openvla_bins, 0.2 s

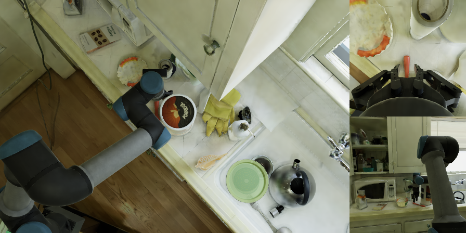R -74 -80 1528, 1 12 99, 100 2 -1, 44. Camera 1535, 0 -18 -98

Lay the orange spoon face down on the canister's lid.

128 128 132 128 128 128 131
